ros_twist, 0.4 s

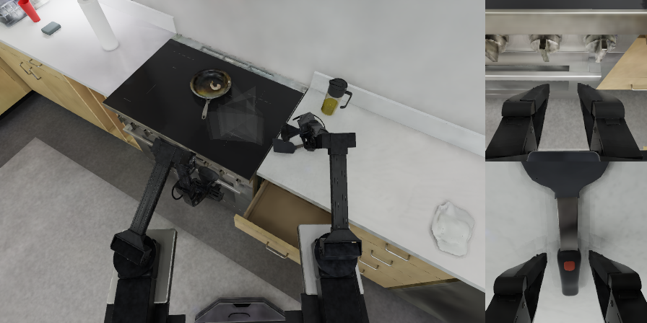R 524 -335 202, 2 -25 -97, 100 3 1, 46. L 356 101 148, 62 -37 -69, -51 -86 0, 31. Camera -134 -35 1269, 47 1 -88, 0 -100 -2

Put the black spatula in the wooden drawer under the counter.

right_twist: {linear: {x: 0.001, y: -0.002, z: -0.001}, angular: {x: 0.00, y: 0.00, z: 0.00}}
right_gripper: {position: 0.003}
left_twist: {linear: {x: 0.000, y: 0.000, z: 0.000}, angular: {x: 0.00, y: 0.00, z: 0.00}}
left_gripper: {position: 0.031}
